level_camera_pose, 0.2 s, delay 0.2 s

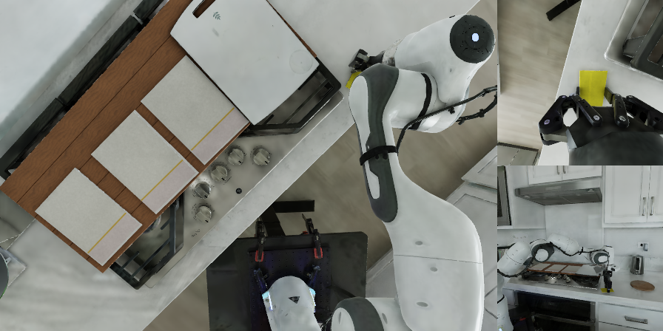R 339 754 120, 0 100 0, -90 0 44, 59. Camera 759, 4 99 -16, 100 -4 0
R585688280500600500410500544059

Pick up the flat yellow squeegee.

R583670280500600500410500544052
